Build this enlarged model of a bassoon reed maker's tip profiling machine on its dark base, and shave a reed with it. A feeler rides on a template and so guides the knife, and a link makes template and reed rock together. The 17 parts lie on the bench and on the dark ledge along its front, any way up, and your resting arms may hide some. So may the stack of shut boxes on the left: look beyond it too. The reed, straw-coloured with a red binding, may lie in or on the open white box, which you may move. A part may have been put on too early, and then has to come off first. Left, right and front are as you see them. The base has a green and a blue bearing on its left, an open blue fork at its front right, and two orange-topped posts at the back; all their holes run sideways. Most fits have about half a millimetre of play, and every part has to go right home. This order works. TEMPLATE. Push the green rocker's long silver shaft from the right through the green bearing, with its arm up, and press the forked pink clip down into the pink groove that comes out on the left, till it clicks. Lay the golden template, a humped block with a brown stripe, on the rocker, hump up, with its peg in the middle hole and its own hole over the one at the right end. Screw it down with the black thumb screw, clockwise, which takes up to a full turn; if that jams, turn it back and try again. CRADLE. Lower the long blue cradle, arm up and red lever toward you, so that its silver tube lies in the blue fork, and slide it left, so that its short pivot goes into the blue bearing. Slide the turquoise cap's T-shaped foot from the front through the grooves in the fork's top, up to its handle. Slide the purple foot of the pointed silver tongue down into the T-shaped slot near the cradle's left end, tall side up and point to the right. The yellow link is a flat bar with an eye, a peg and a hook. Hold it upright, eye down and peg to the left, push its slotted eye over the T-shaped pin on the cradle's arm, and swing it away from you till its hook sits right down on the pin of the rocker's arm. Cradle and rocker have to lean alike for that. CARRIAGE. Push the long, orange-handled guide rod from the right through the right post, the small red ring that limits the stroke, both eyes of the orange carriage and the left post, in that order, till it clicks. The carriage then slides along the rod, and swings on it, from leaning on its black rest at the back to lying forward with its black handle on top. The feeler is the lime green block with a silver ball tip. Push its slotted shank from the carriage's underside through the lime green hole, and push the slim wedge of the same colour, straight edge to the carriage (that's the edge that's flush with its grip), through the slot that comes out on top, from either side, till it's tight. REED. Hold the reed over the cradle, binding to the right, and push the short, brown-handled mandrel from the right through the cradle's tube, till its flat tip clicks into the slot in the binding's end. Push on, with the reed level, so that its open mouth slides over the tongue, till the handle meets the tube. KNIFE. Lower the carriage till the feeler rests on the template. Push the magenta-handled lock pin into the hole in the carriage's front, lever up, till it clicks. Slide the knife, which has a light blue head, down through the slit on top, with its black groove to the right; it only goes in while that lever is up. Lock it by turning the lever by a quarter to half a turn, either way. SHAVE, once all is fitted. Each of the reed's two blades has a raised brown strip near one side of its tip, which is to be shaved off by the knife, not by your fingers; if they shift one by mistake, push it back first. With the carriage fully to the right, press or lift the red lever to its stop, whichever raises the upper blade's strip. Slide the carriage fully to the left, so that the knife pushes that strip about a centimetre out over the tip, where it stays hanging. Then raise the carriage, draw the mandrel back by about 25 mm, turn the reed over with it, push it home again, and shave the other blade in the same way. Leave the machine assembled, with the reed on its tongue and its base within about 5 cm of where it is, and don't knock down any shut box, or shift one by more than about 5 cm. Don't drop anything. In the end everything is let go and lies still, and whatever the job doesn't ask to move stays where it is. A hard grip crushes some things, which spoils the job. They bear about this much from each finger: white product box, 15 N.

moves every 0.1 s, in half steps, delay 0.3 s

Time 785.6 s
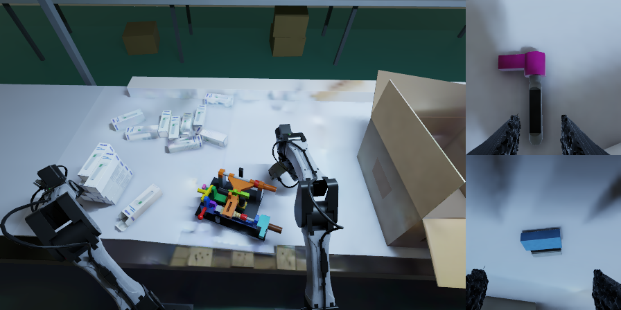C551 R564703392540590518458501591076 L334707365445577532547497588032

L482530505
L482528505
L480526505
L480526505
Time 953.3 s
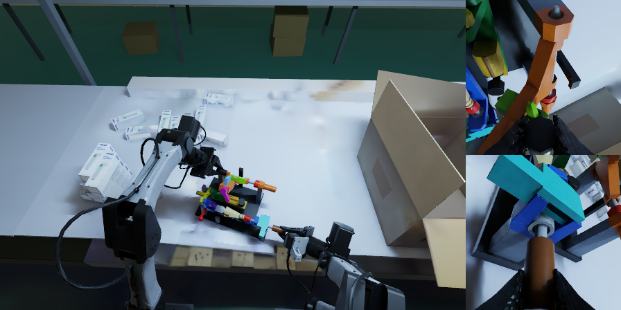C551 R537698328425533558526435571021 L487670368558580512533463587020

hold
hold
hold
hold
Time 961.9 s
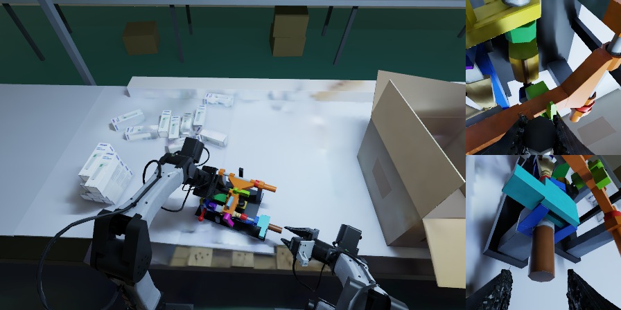C551 R539694324423532555525435572041 L489681357558580513533462587020

L506498496
L504498496
L504498496
L504498496
L504498496
L504498496
L502502496
L500506496498500500490
L498510496
L498512496
L498512494
L500512494
L500506498
hold
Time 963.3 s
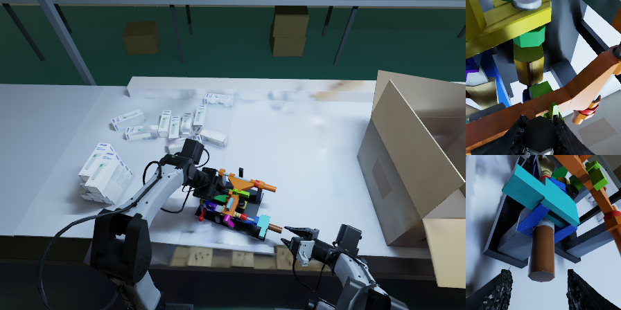C551 R539694324423532555525435572041 L489682356558580512533464587020

hold
hold
L500500498500502500521
L500500498500500500521
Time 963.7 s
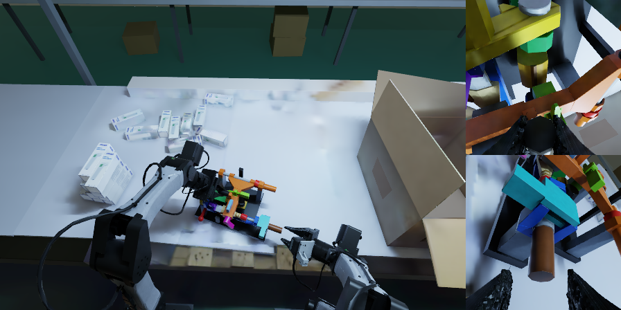C551 R539694324423532555525435572041 L489683355559580512532463587020

L500502500500500500518
L482512505500496510500
L472516507501492514500
L472518507501492516500
L466506504501494514500
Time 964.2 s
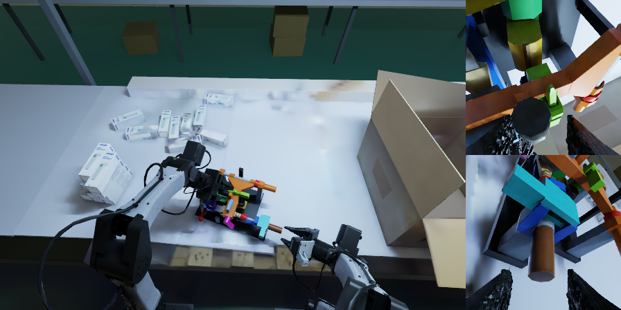C551 R539694324423532555525435572041 L493681354564576510533461586039

L460490502501494514500
L452472496500496510500
L450456494500496510500
L462462498500498508500
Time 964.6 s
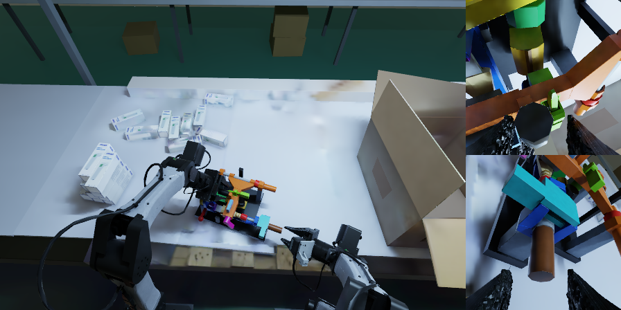C551 R539694324423532555525435572041 L492682355563577510533461586040

L476472499500498506500
L486488499498500506500
L488496499498498506500
L490494502
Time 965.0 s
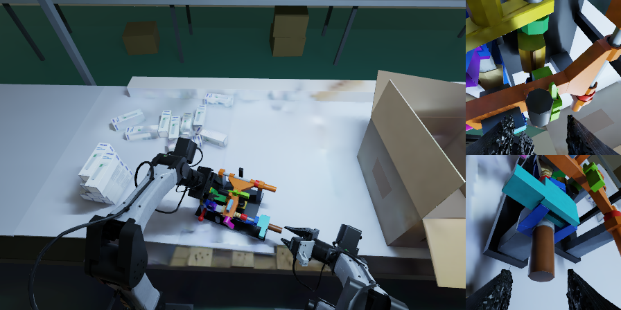C551 R539694324423532555525435572041 L486677354561578512532461586040

L490494504
L490492504
L492494506
L494498502
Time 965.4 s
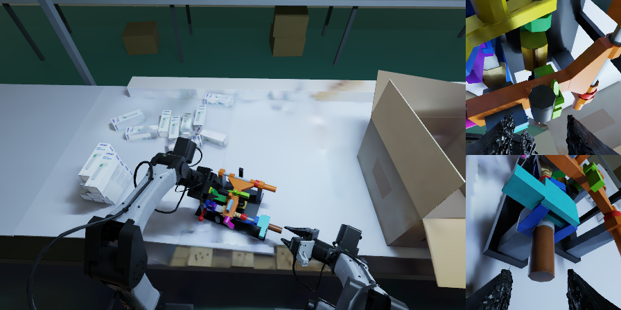C551 R539694324423532555525435572041 L486677353561578511533462586040

L496502500
hold
hold
hold
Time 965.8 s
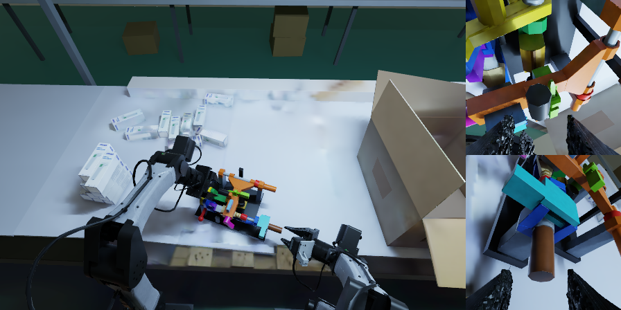C551 R539694324423532555525435572041 L485676354559579512533462587040

hold
L490478500
L480454499
L468450494510512498500
L461460484518524495500
L462486470524534493500
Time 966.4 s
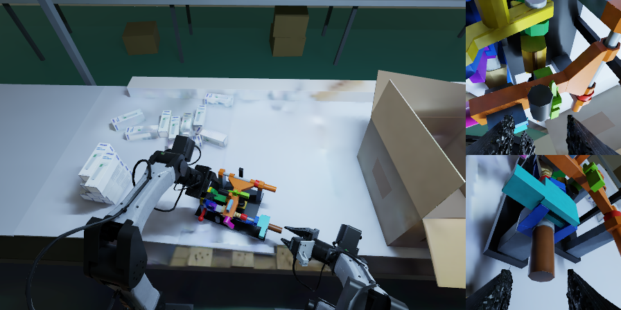C551 R539694324423532555525435572041 L484675354559580512533463587040

L470500467528540491500
L480514463532544490500
L486522467533546488500
L489522471537544488500
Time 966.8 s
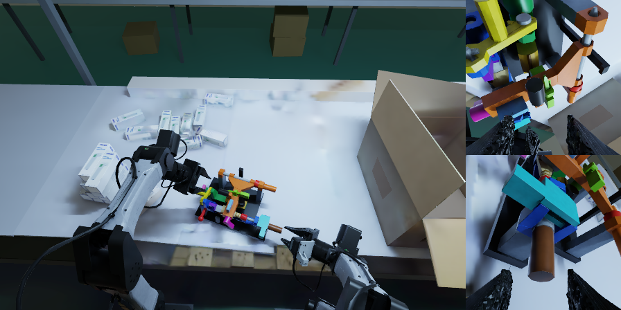C551 R539694324423532555525435572041 L476668355560579517539453579040

L491518480541544488500
L493516482547542488500
L493516484549542488500
L493518482551540487505
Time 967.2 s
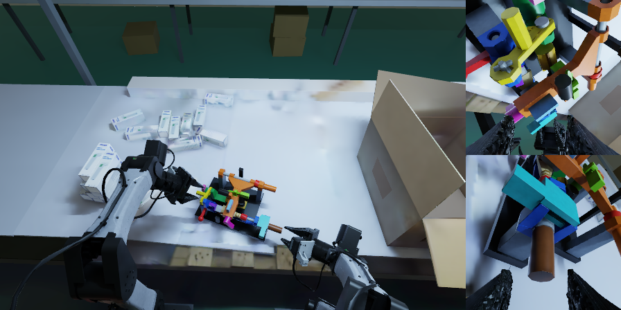C551 R540694324423532555525435572041 L470672349564575516551443564040

L493516484552538489505
L493516484554538489500
L493516484554538491500
L493518482556536491500
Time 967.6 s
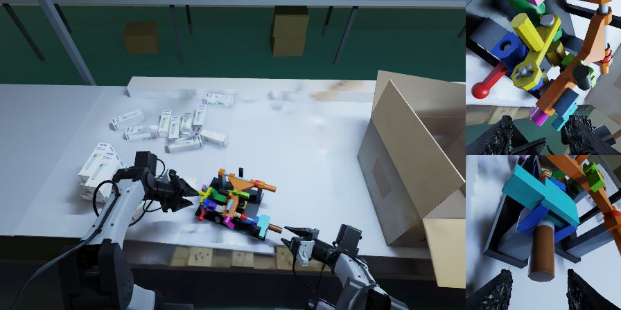C551 R540694324423532555525435572041 L466675345568571519559431543043

L495520480556536491500
L495520476556534491500
L493520476558532493500
L491522474560532493500
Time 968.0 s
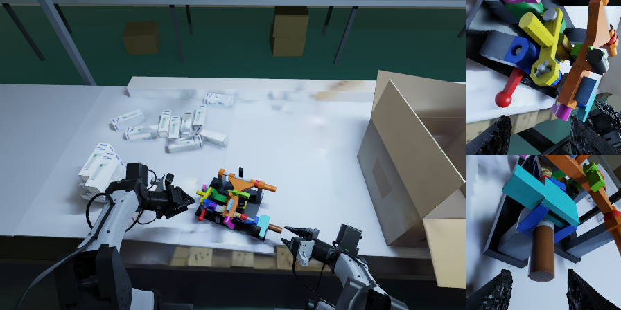C551 R540694324423532555525435572041 L462679341572565524563424518044

L489526473560530495500
L491528474556528495500
L497526474552524495500
L501520480546520494500
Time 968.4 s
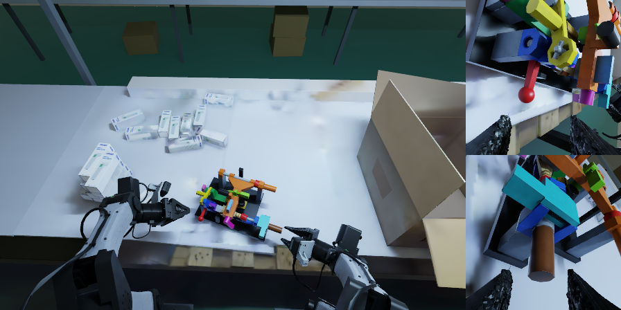C551 R540694324423532555525435572041 L458684336575560529564424492044

L507510488536516494500
L516504497528512493500
L524502501520510491500
L528504503513508489500
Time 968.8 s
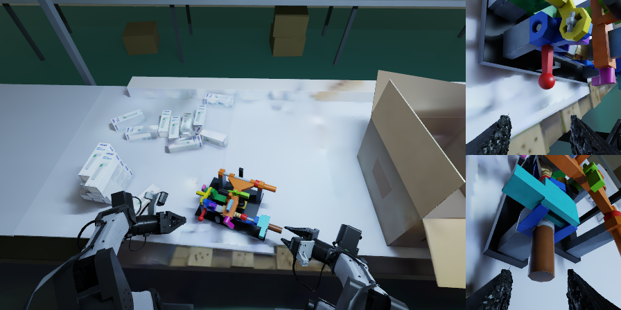C551 R540694324423532555525435572041 L455689332576555534564429472044

L530506503511506489500
L532506502509506488500
L532506500505504488500
L528502501505502488500
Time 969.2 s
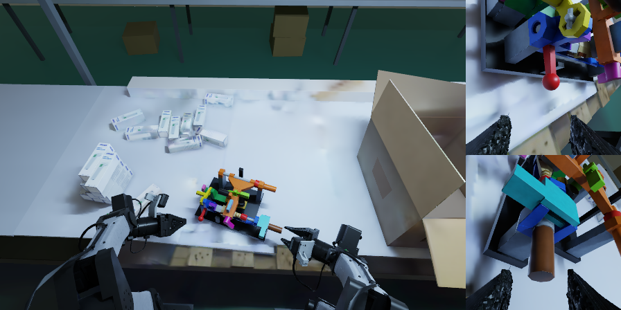C551 R540694324423532555525435572041 L456691333576554536564433464044

L524498499503502486500
L520496497501502486500
L518496497501502486500
L520496495499504486500
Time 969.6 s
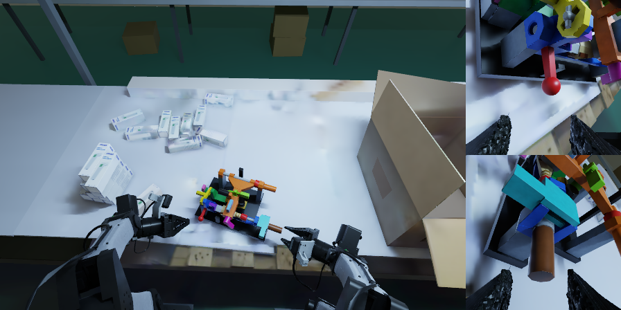C551 R540694324423532555525435572041 L458692333576553537564434461044

L520498493499504486500
L518498493499504488500
L512500493498502492500
L506500498
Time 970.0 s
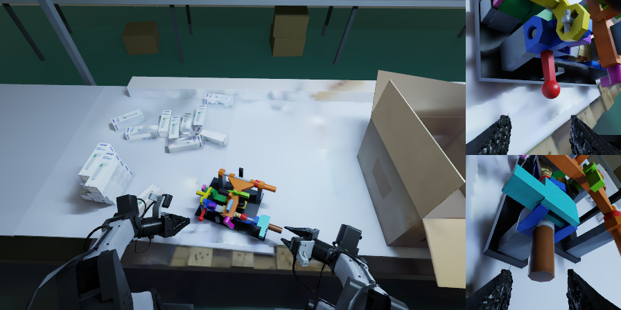C551 R540694324423532555525435572041 L459692334577551538563434460044

hold
hold
L500504500
L498504500
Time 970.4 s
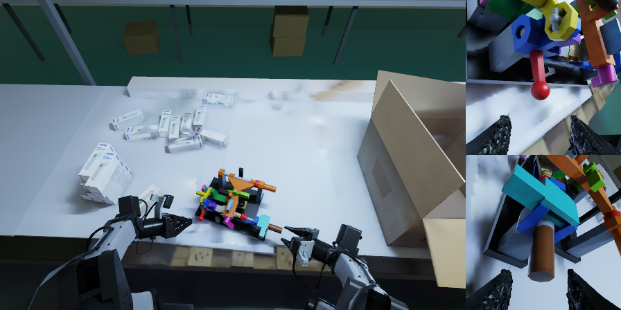C551 R540694324423532555525435572041 L460691333580548537560431459044

L498504500
L498504500
hold
hold
hold
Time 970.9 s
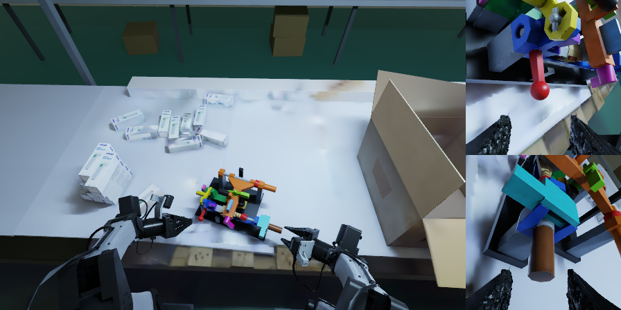C551 R540694324423532555525435572041 L460692333580548536560431460044

L512508505
L525516513
L533524516500500502494
L529526521500496504494
L517520523502494506500
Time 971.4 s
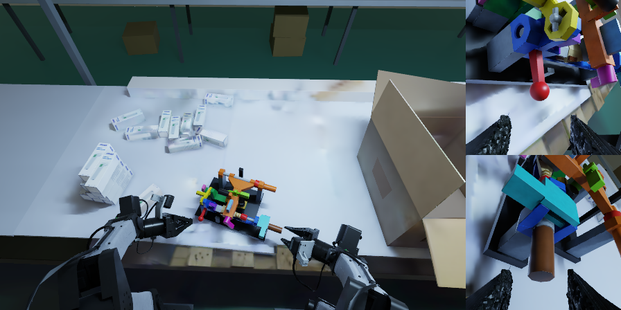C551 R540694324423532555525435572041 L462692333580548536559431459044

L511516525504492506500
L509516526504492506500
L509516522502494506500
L507516520502494506500
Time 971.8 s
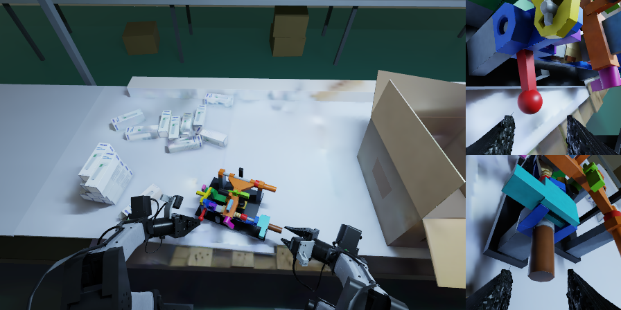C551 R540694324423532555525435572041 L467695334582547533558429459039

L503512518504494506500
L503512518504494506500
L505514516502494506500
L505514516502494506500
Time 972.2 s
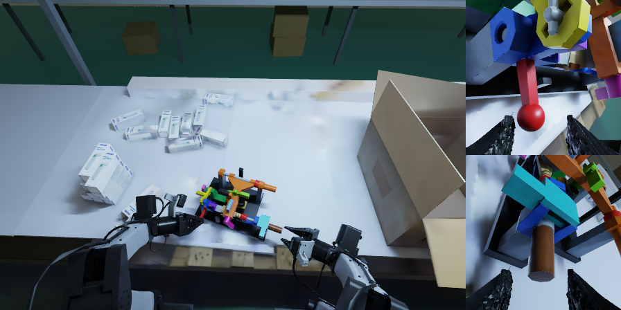C551 R540694324423532555525435572041 L470696336581547534558429459039

L501512514502494506500
L497508512504494506500
L494506510504494506500
L494506508504496506500
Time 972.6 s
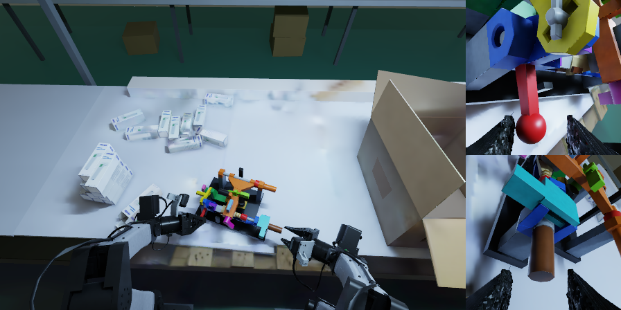C551 R540694324423532555525435572041 L472697337581547534558429459039

L494506508502496506500
L494506508504496506500
L496506506502496504500
L496504504
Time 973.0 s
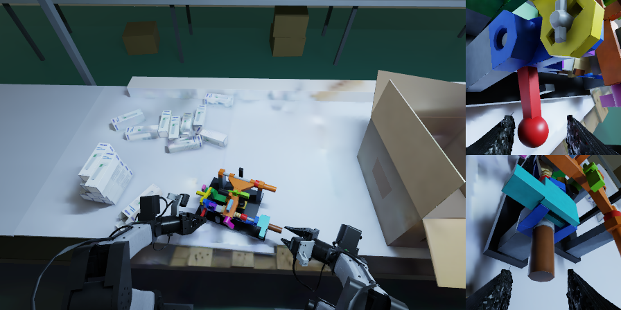C551 R540694324423532555525435572041 L472698337581547535558430460039

hold
hold
L500500500500500500461
L500500500500500500461
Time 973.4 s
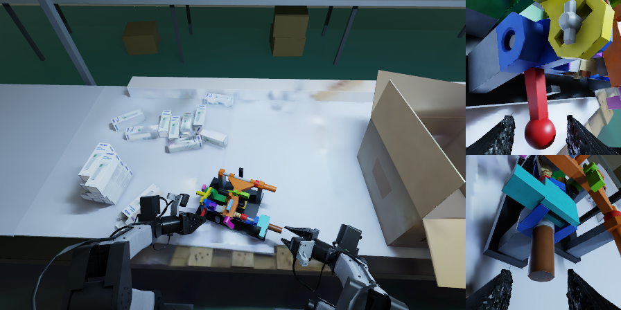C551 R540694324423532556525435572041 L471698338579549536560431460039

L500500500500500500482
L500500500500500500482
L500500500500500500482
hold
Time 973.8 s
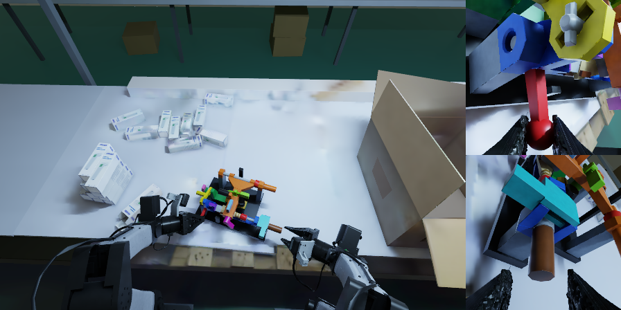C551 R540694324423532556525435572041 L471698338579549536561431460019

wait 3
L500494500494500502490
L500490500486500507490
L500484500476500509490
L498480500471500513490
L498478502467500514490
L498476502467498516490
L500474504467498514490
L500474506467498514490
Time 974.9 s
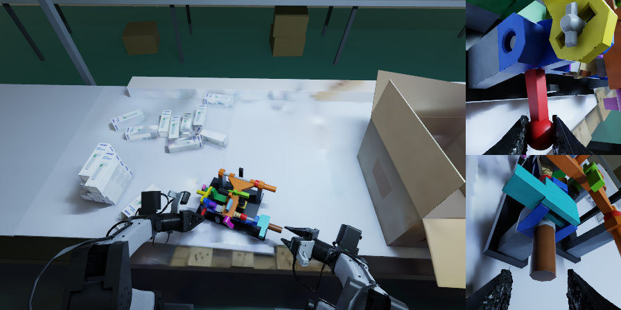C551 R540694324423532556525435572041 L471697338578555531563430466019

L498474508469498514490
L498474508469498514490
L498474510473498511490
L500474510474498509490
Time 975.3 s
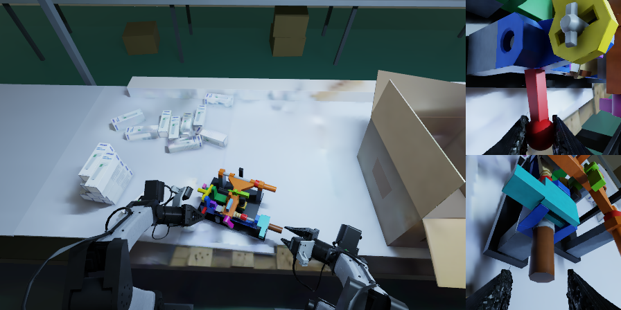C551 R540694324423532556525435572041 L471695338574565520568430479019

L500480510484498507490
L498482508492500504490
L498486508
L498486510
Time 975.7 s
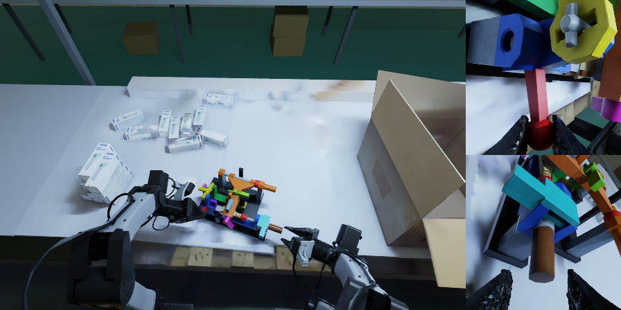C551 R540694324423532556525435572041 L472693338569571510572431489019

L498486510
L498486510
L498488508
L500488508
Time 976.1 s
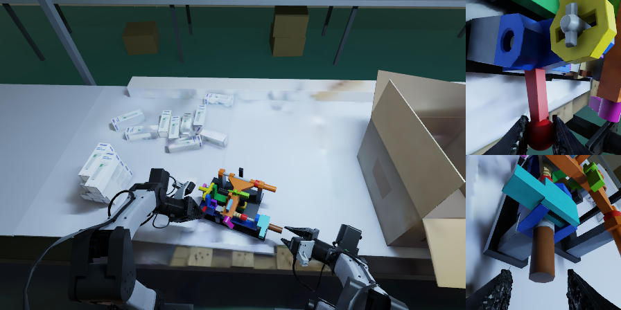C551 R540694324423532556525435572041 L472693338569572508573432491019

L500490508
L500490508
L500490508
L502492506
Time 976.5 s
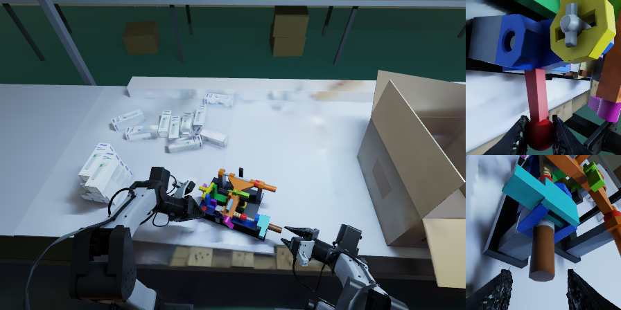C551 R540694324423532556525435572041 L471692338568573507573432493019

L502492506
L502492506
L502492506
L502492506
L502492506
L502492506
L502492506
L502492506
L502492506
L502494506
L502494506
L502496504502500498490
L500498502
L500498502502500500521
L502498502502500500521
L502498500500500500517
L499516476488498501500
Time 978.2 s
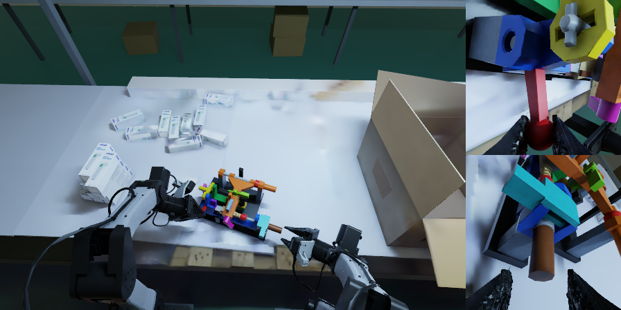C551 R540694324423532556525435572041 L471692339568573507574433493020

L496530462478498501500
L496532460478498501500
L486518459478498501500
L474498465482498501500
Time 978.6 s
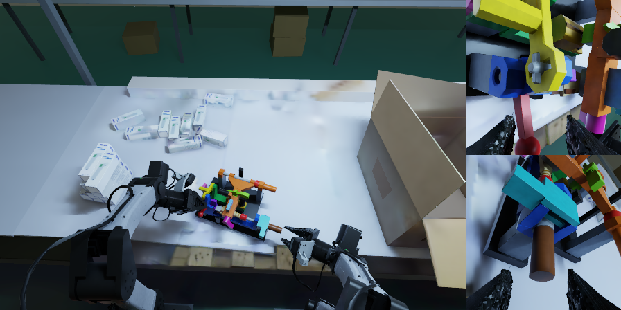C551 R540694324423532556525435572041 L472688344569571514573433485039

L463478476488498501500
L459464482492500500500
L474466491
L488474491
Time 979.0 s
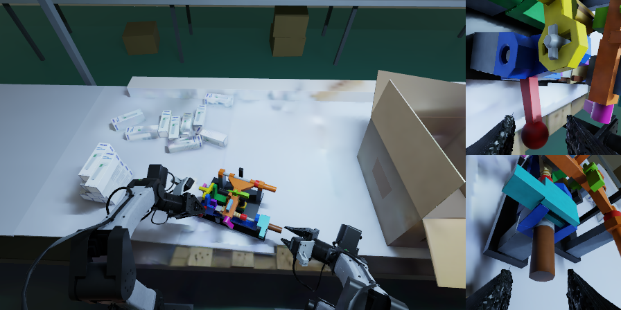C551 R540694324423532556525435572041 L470690340568572509573432490039

L497486488
L498490492
L498488496
L498488498
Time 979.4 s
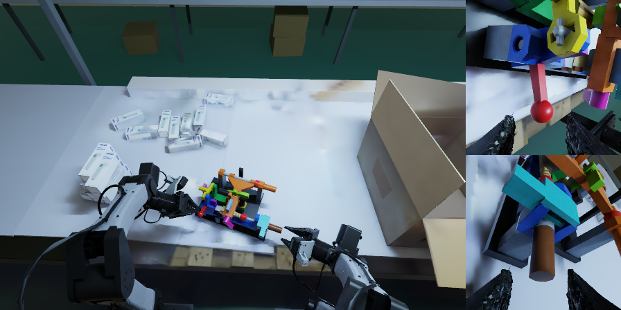C551 R540694324423532556525435572041 L466687339568573508573432491039

L498490500
L498492500
L498496500
hold
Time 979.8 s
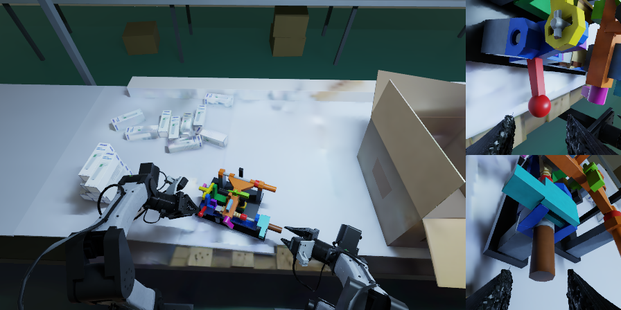C551 R540694324423532556525435572041 L466686339568573507573432491039

hold
hold
hold
L486476503
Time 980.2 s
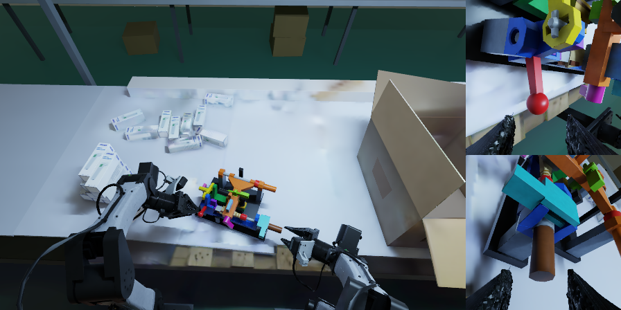C551 R540694324423532556525435572041 L466685338569572507573432492039

L474452501502500502500
L476446505512512505500
L486458499520526507500
L500478492524536509500
L504490494527540511500
L506496498529542513500
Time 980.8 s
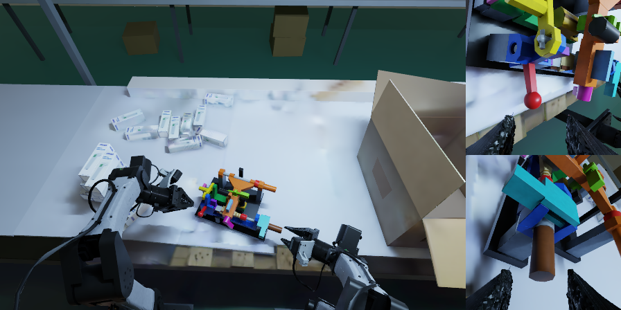C551 R540694324423532556525435572041 L462677341568573511573433486039

L508500504531542515500
L510504506531544515500
L510510508531544517500
L508512510531544517505
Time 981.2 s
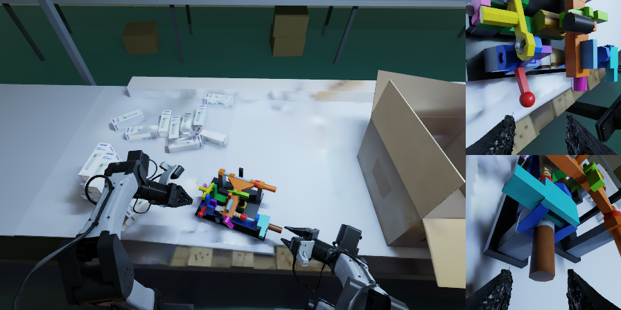C551 R540694324423532556525435572041 L462673342568573511571440463039

L508516510529542519505
L511520511529542519500
L511522511529542519500
L511522515529544517500
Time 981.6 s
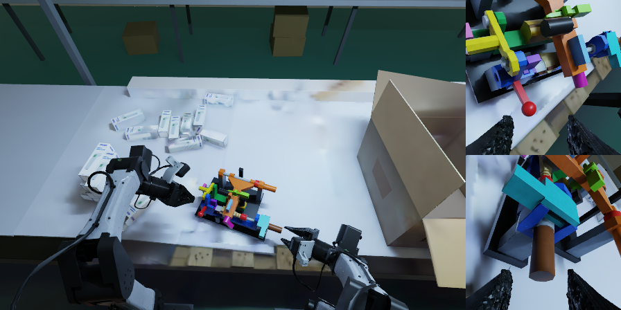C551 R540694324423532556525435572041 L465669343567574512563453439042

L511522519529544517500
L511522519529544517500
L513524517529542519500
L513524517529542519500
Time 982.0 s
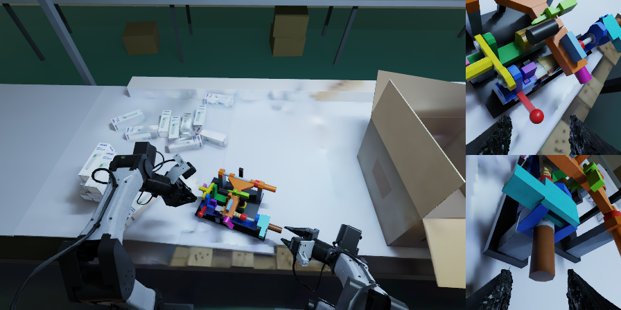C551 R540694324423532556525435572041 L467668344565575512551469420043

L515522519531542519500
L515522521531542519500
L515524523533542516500
L515524527533542516505
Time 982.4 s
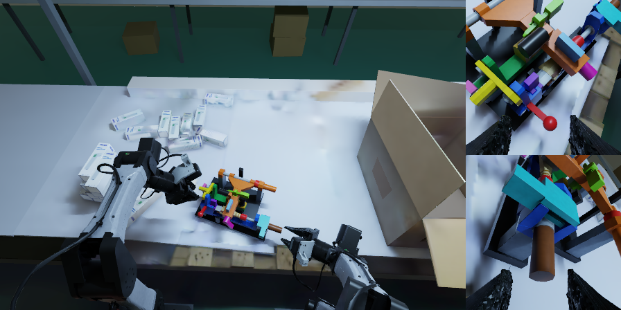C551 R540694324423532556525435572041 L469667345564576512534486407043

L517524529533542516505
L519522529535542518500
L519522529535542518500
L520522531535542518500
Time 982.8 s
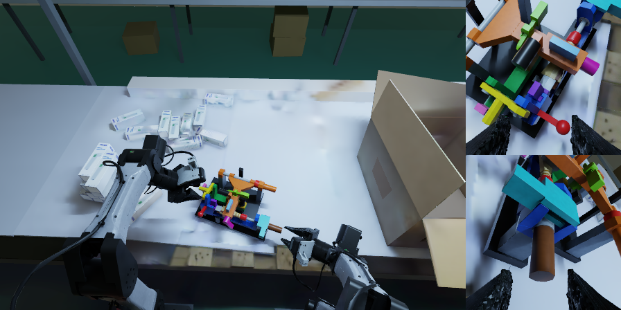C551 R540694324423532556525435572041 L472666345563577512515503401047

L520522533535542516500
L522526533535542516500
L524528531535542516500
L517530527525530515500
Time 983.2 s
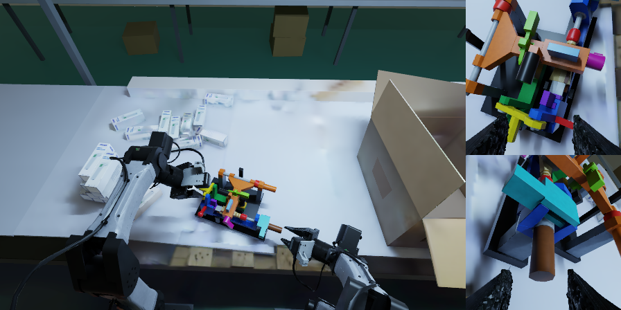C551 R540694324423532556525435572041 L475664347562578513493521403048

L515534527517518511500
L513538527510510510500
L513542525506506510500
L515548523502504510500
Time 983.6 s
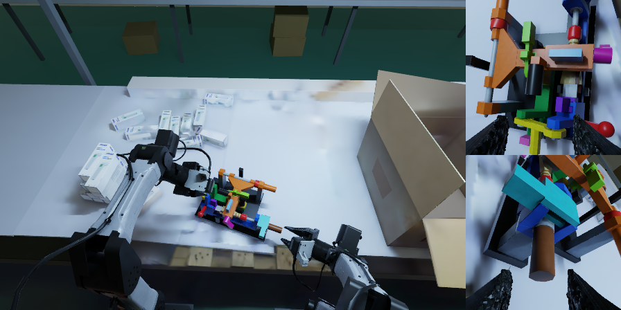C551 R540694324423532556525435572041 L478664348561578513474535410048

L515552521500504510500
L513556519498504510500
L509556516496502508500
L505552514496500508500
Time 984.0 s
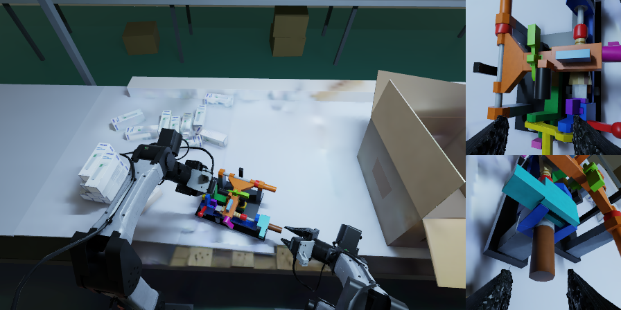C551 R540694324423532556525435572041 L480664349561578515471540413048

L503550512494498508500
L503548512494498508500
L502548510494498508500
L502548510494500508500
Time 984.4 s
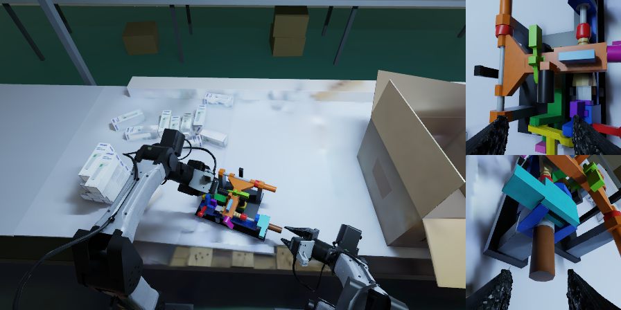C551 R540694324423532556525435572041 L481665350561578516469541414048

L500540508494498508500
L500524508496498504500
L498508504
hold
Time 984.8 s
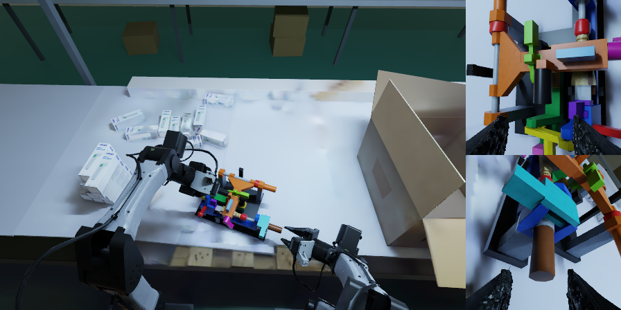C551 R540694324423532556525435572041 L482669351560579514468540414048

hold
hold
hold
L510514500
